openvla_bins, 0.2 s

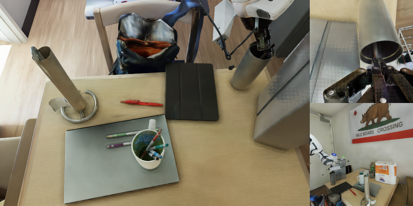R 337 -166 598, 57 44 69, 18 -89 41, 7. Camera 667, -1 -45 -89

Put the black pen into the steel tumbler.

128 130 133 127 128 128 0
